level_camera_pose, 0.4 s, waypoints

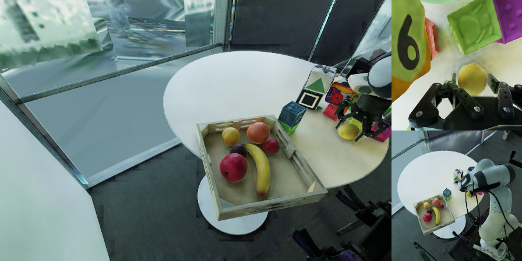R 533 481 453, 0 100 -1, 47 -1 -88, 65. Camera 503, 0 72 69, 100 0 0
R633620363500600499547499412065

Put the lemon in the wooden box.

R633620363500600499547499412011
